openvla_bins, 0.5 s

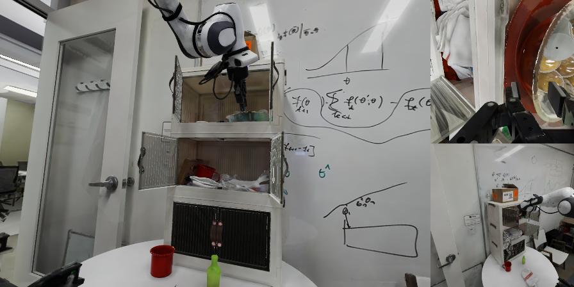R 112 -145 829, 23 83 52, 24 -56 79, 37. Camera 423, 4 -100 8

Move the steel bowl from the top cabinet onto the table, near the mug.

133 142 138 127 127 129 108
